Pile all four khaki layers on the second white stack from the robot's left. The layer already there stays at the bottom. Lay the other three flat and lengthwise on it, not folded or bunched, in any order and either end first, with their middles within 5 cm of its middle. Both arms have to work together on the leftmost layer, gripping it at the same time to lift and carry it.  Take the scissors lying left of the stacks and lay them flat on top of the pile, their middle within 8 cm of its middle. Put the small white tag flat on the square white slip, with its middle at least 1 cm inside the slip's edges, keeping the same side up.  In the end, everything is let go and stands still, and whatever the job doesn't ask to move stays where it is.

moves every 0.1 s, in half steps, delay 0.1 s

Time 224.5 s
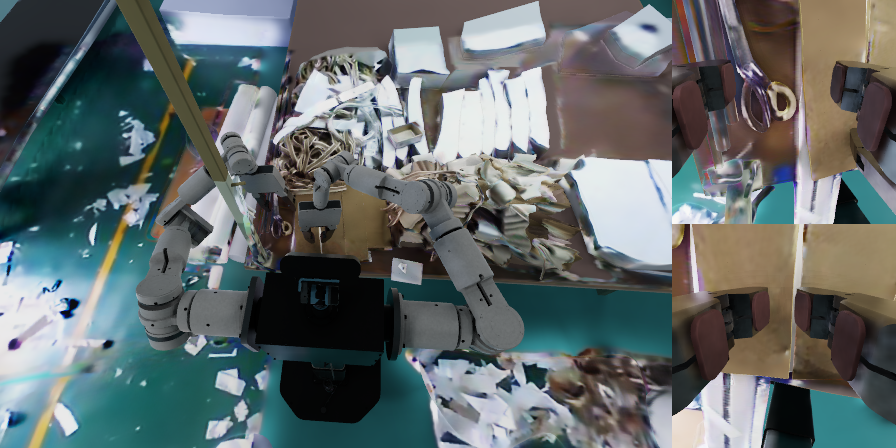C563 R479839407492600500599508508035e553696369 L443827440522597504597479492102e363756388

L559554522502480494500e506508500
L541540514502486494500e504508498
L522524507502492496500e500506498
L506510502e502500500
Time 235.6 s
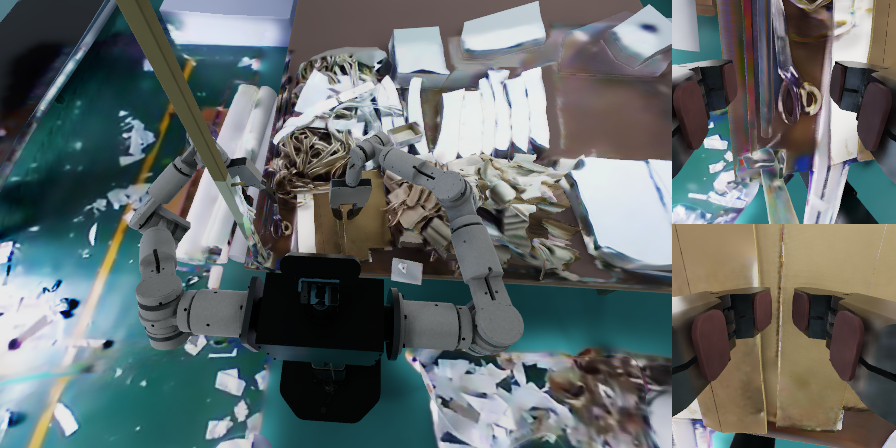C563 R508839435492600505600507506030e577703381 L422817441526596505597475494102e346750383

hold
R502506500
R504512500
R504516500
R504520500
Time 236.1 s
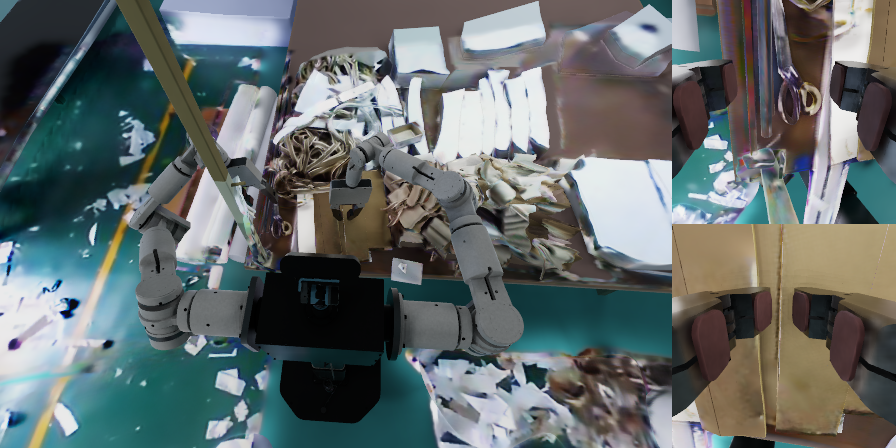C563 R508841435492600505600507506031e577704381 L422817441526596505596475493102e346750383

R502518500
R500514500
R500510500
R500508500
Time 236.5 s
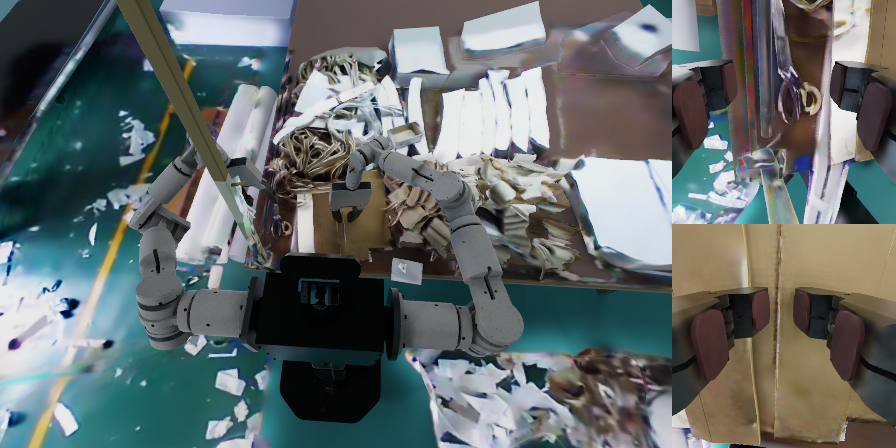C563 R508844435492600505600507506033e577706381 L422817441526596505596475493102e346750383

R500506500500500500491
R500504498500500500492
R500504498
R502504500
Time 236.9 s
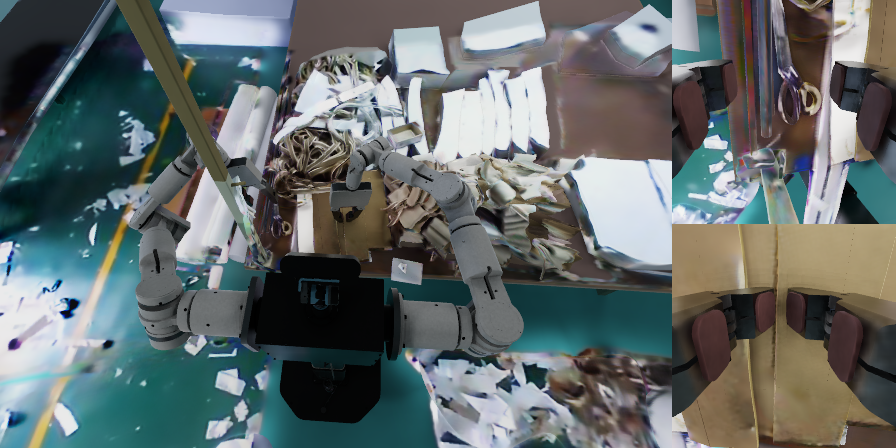C563 R508845435492600505600507506022e577707382 L422817441526596505596475493102e346750383

R502504500500500500490
R500504500500500500491
R500506500
R500504500
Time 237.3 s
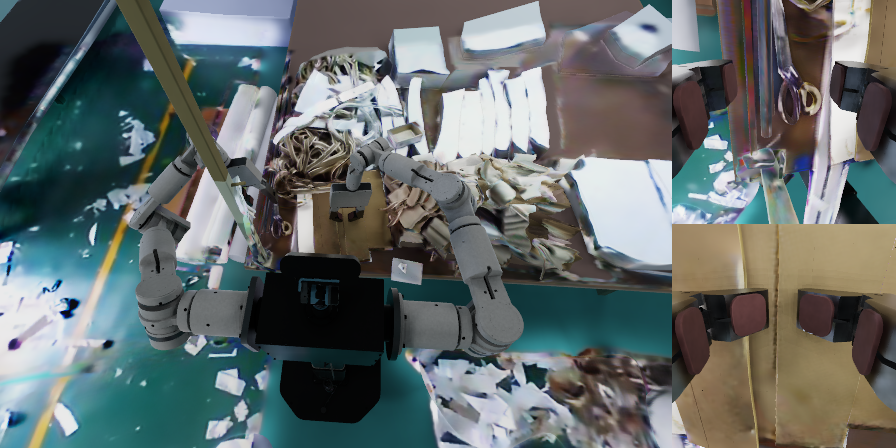C563 R508846435492600506600507506009e577707382 L422817441526596505596475493102e346750383

hold
R500502500
hold
hold
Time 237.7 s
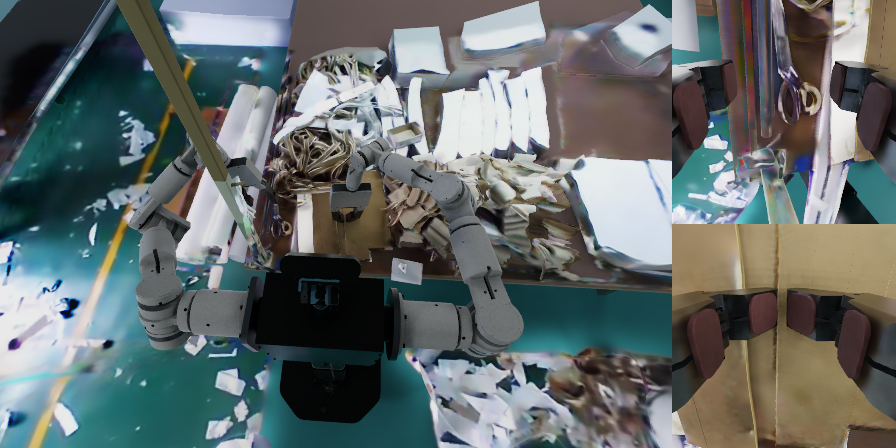C563 R508847435492600505600507506012e577707382 L422817441526596505596475493102e346750383

hold
hold
hold
hold
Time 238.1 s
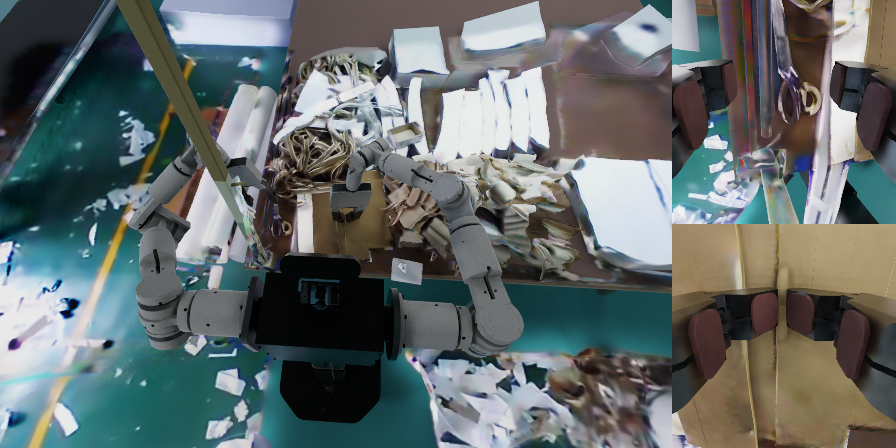C563 R508847435492600505600507506012e577707382 L422817441526596505596475493102e346750383

R502492500
R502484500
R502472500
R504462500
R504460500
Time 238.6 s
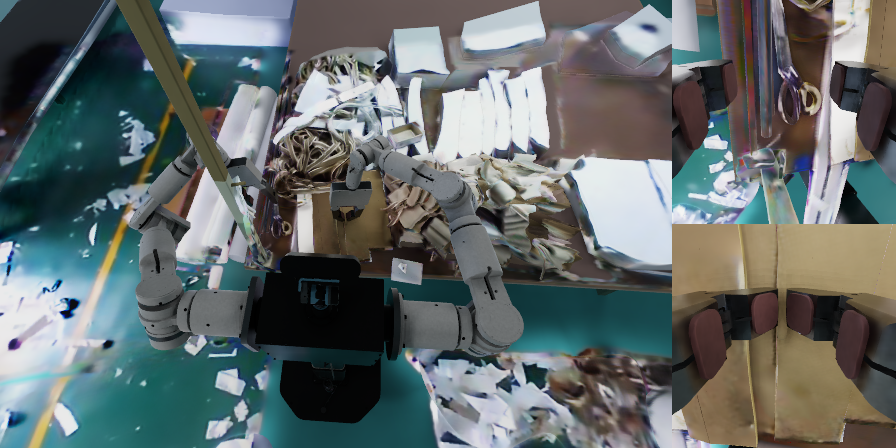C563 R509843435493600506600507506012e577705381 L422817441526596505596475493102e346750383

R504460502
R502468502
R502478500
R502490500
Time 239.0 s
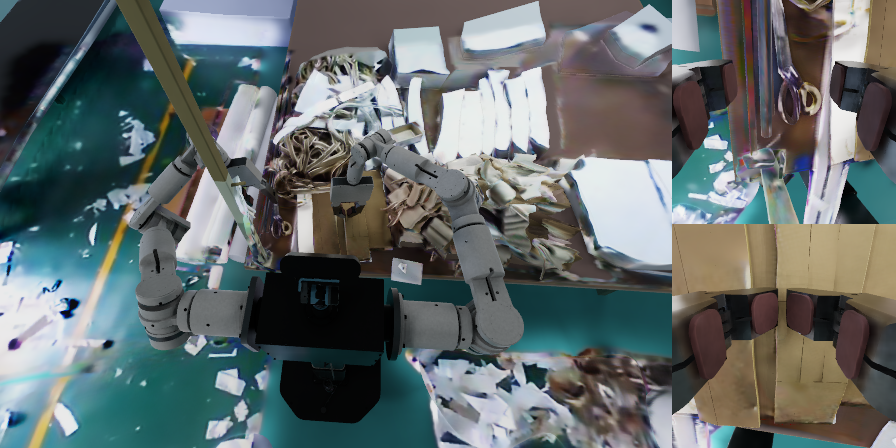C563 R509836435493600506600507506012e578701380 L422817441526596505596475493102e346750383

hold
hold
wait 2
R496496498
R492494498
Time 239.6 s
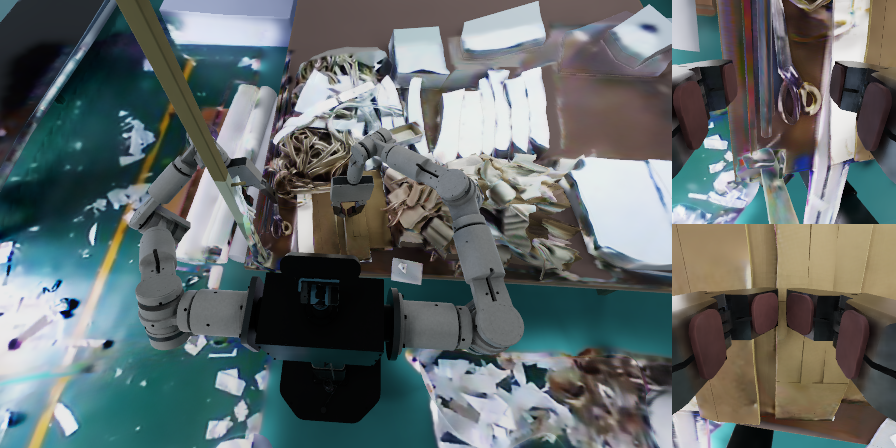C563 R509835435493600506600507506012e579700380 L422817441526596505596475493102e346750383

R486492495
R482490493
R476486493
R472486494
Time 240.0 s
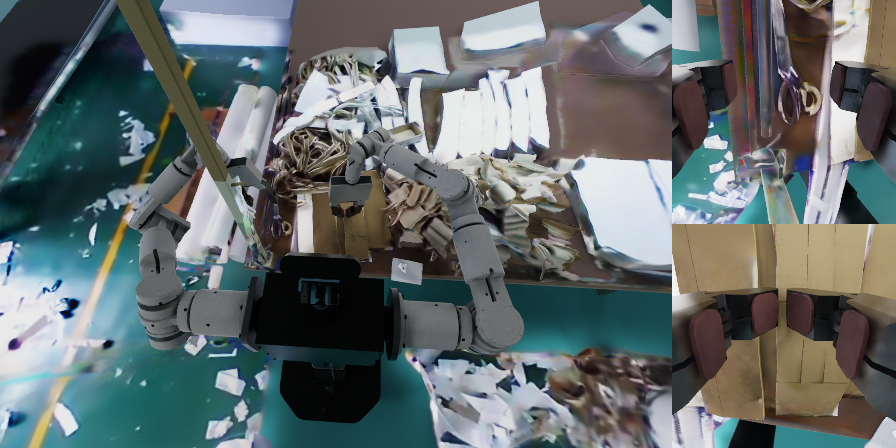C563 R507833434493600506600507506012e577699380 L422817441526596505596475493102e346750383

R467486492
R467488492
R467492492
R468494494
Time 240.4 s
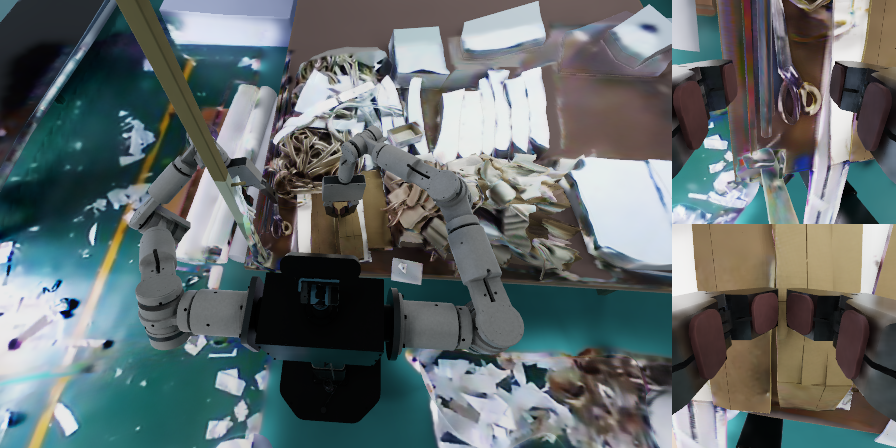C563 R501830432493600506600507506012e572699378 L422817441526596505596475493102e346750383

R466498494502500504500
R462500494504500508500
R462502494507500510500
R460502496509498513500
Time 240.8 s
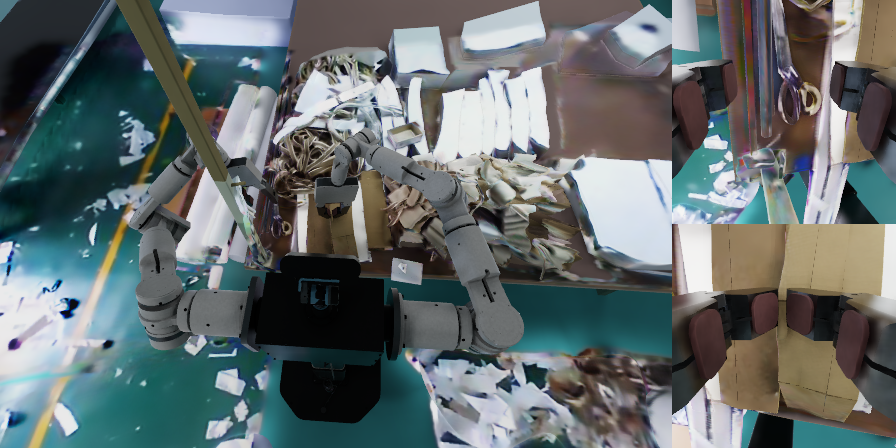C563 R492830431489599508599511507012e570698378 L422817441526596505596475493102e346750383

R462504496507498516500
R466504498507500514500
R474504498507500510500
R480506497504498506500
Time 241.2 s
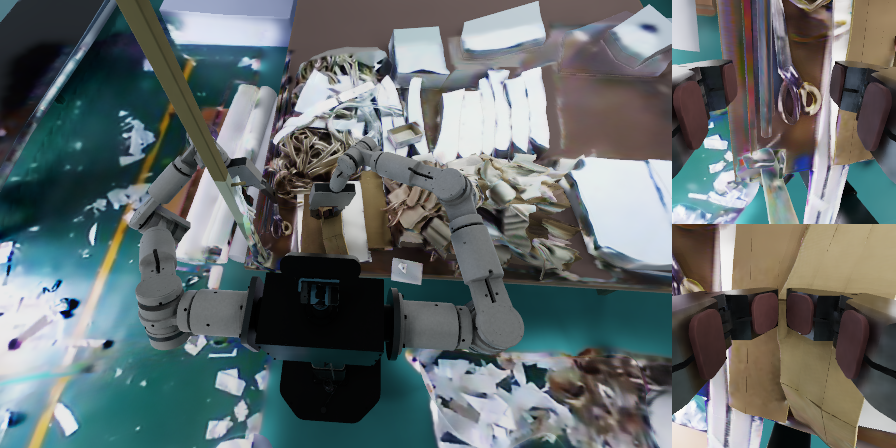C563 R483830430478597514597521508012e575697378 L422817441526596505596475493102e346750383

R484514499
R486520499
R490526499
R490530501
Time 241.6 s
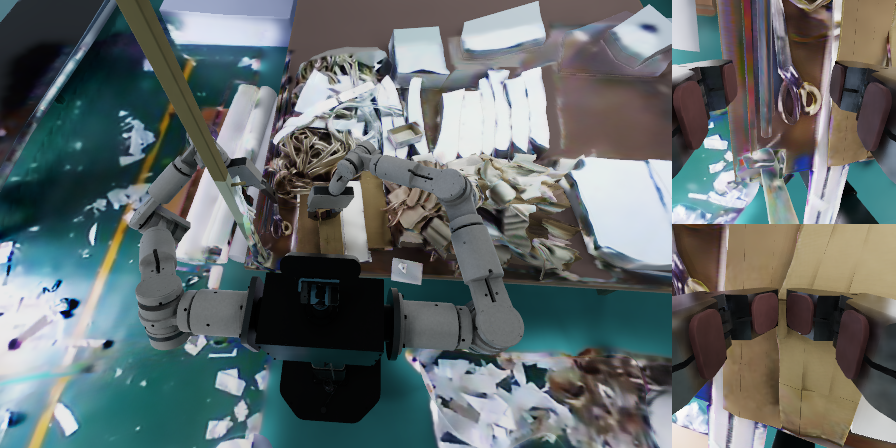C563 R480833430476596515597522509012e575698379 L422817441526596505596475493102e346750383

R490530501
R492530498
R496524498
R498516498
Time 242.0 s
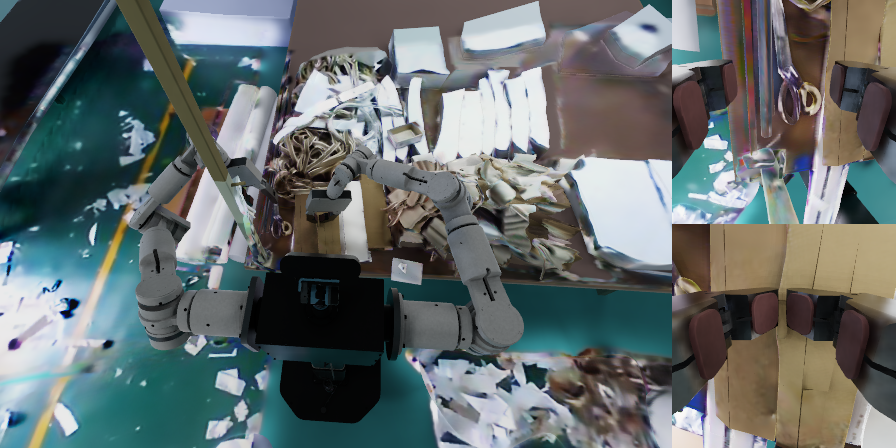C563 R478839430476596515597522509012e573702379 L422817441526596505596475493102e346750383

R498508500
hold
hold
hold
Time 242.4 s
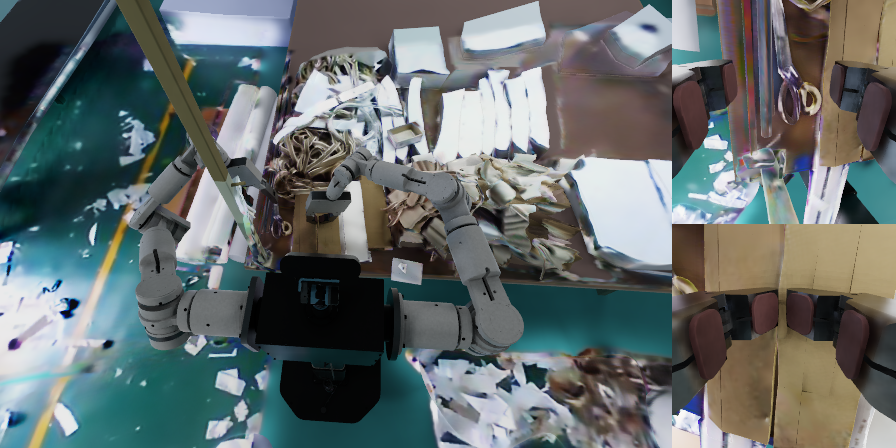C563 R478841430476596514597522509012e572703380 L422817441526596505596475493102e346750383

R504500500 L504502498500498498460
R506500500 L510504497500498496460
R514498503 L518510495500498494464
R520498503 L524512493500498492470
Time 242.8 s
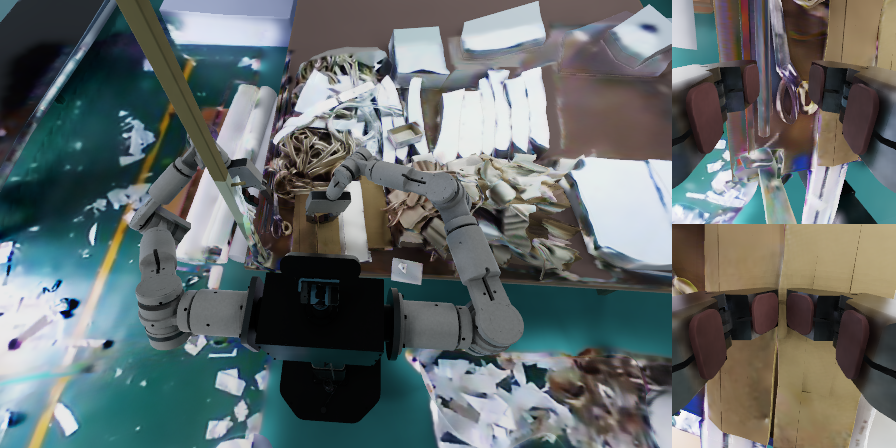C563 R478841430476596515597523509012e573703380 L424818440527596505596473494042e345751382

R526500502 L529516490499498490505
R526500502 L535518490499498488500
R526500504 L539520490499496488500
R526500504 L541520490499496486500
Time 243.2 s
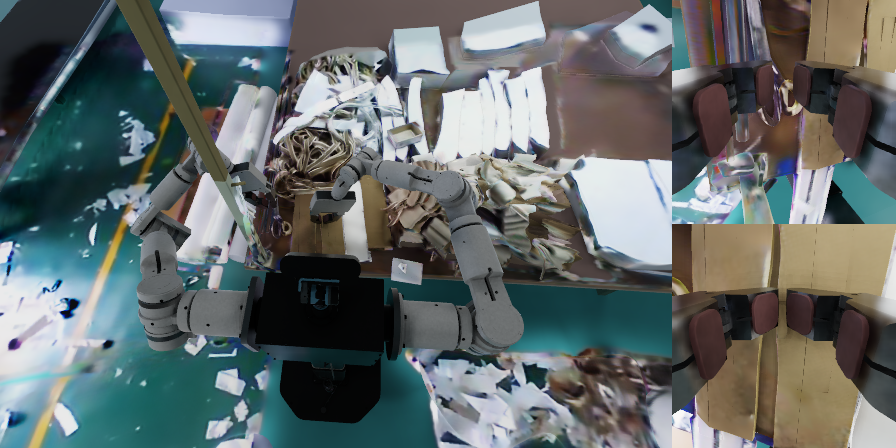C563 R483841431476596515597523509012e577702380 L431821439535594505594465496029e344757379

R526500504 L543522487497498486500
R526500504 L541524488497496488500
R528502504498502498500 L539522488499496488500
R530502504 L537520488499498490500e491520485
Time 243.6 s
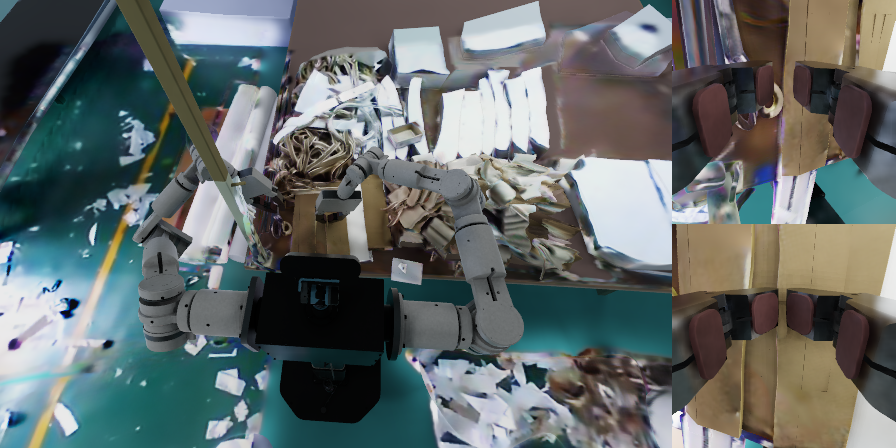C563 R489841431476596514597522509012e581701381 L440825437544590505590456499029e344763376

R530502504498500496500 L535520490497498490487e495516488
R532504504 L533522490498498492486
R530504506498502496500 L537524490498498492500
R532504504498502494500 L541524490497498490500
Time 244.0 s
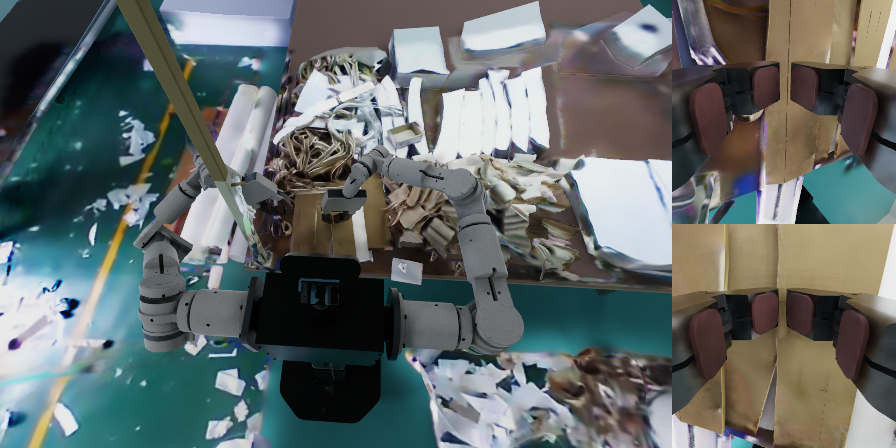C563 R495842432479597513598520509012e584701381 L447829435550586506587450502014e343768373

R528504504498500494500 L541526490497498490500
R528504504 L541526490498498492500
R524502505498500496500 L540524492496498492500
R524502505496502496500 L538522492496498492500
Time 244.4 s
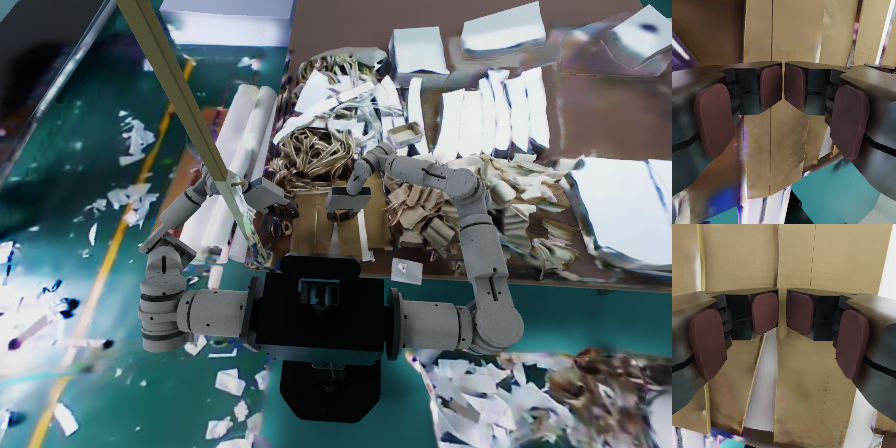C563 R502842433483598511598517508012e585701381 L456834434556583505583444504015e345774370

R518504503498502496500 L532520492498498492500e502512492
R516504503 L528518492498500494500e498508492
R510502501 L516514495
R508502502498500498500 L510506499500500498500
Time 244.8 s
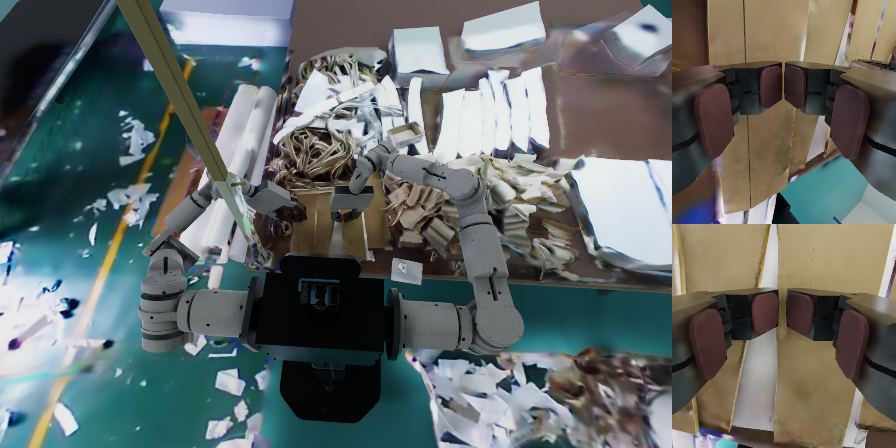C563 R505843434485598510599514507012e585701381 L464837432560580504580440506015e347777369

L506502498
hold
hold
hold
